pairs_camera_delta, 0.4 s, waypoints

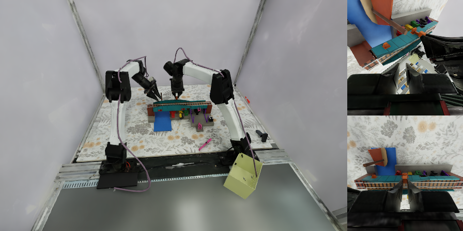R 19 -130 962, -4 32 95, 100 -5 6, 12. L -96 -112 920, 70 58 42, 72 -60 -36, 21. Camera 707, 0 -73 -69

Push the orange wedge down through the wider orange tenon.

R: position x=+1 y=+2 z=+3 rotation rx=+0.1 ry=+0.2 rz=+0.0 grip=-12 | L: position x=+0 y=+0 z=+0 grip=+1
